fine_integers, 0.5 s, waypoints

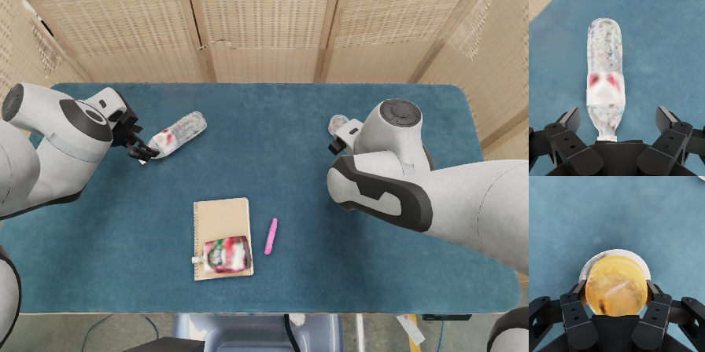R 535 -211 72, 0 0 -100, 71 -71 0, 60. L 579 340 117, 29 -31 -90, -73 -68 0, 85. Camera 214 -11 851, 37 4 -93, 10 -100 0
53484,-21085,7168,-29009,-11973,19,6046,57927,34046,11680,26639,-11570,6019,8483

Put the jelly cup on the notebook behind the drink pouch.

53438,-21087,7259,-29008,-11967,48,6026,59426,34892,11838,26703,-11226,6309,8477
